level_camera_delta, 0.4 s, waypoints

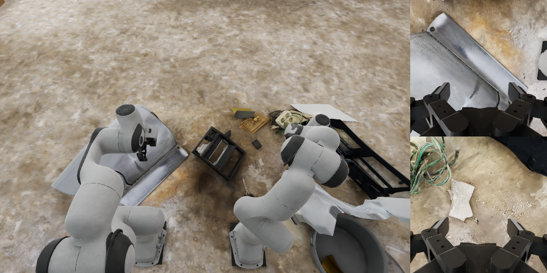R 633 1133 682, 14 97 18, 83 -1 -56, 85. L -271 932 500, 2 100 1, 1 1 -100, 85. Camera 1246, 2 84 54, 100 -2 0

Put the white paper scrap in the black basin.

R477520533505489499500
